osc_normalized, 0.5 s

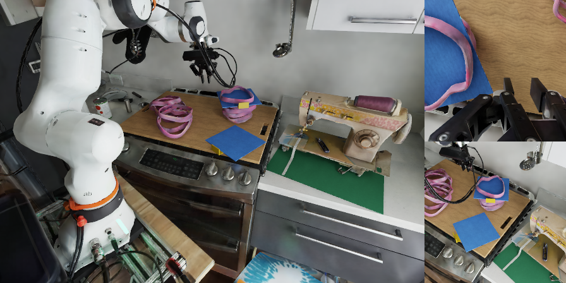R 689 243 247, 16 -1 -99, -50 86 -9, 28. Camera -78 -518 646, 59 56 -59, 68 -73 -2

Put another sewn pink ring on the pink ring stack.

[-0.248, 0.274, -0.049, -0.168, -0.117, 0.066, 0.38]
